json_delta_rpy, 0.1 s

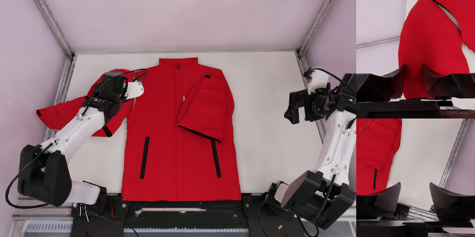R 271 -384 225, 66 21 -72, 30 -95 -1, 79. L 384 298 187, 77 23 -59, -52 -29 -80, 43. Camera -170 -1 954, 49 3 -87, 0 -100 -3

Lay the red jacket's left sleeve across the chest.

{"right": {"grip": 0.97}, "left": {"position": {"x": -0.3, "y": -5.9, "z": 1.4}, "rotation": {"roll": 1.9, "pitch": -0.1, "yaw": 0.0}, "grip": 0.00}}
